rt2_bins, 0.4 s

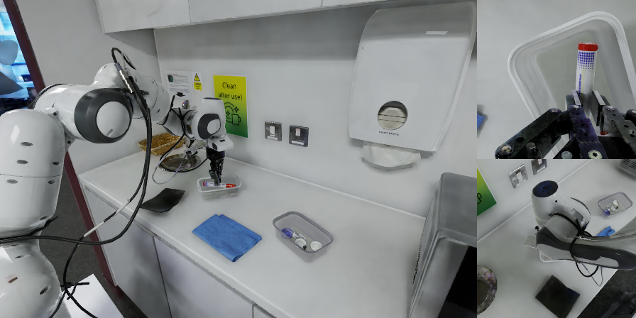R 643 151 52, -3 -1 -100, 85 53 -3, 17. Camera 58 -550 574, 65 64 -42, 69 -73 -4

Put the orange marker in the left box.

0 128 128 117 128 128 128 255
